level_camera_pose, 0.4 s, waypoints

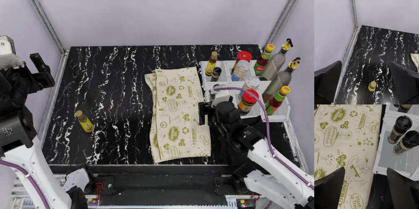R 192 792 440, -19 46 87, 97 -1 22, 76. L -372 491 409, -21 20 96, 98 -1 21, 86. Camera 953, -2 86 51, 100 2 0
R548698360481546587597499522076 L407623352479520596598499521086

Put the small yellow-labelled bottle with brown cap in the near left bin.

R510695361457535583589499546069 L407623352480520596598499521086
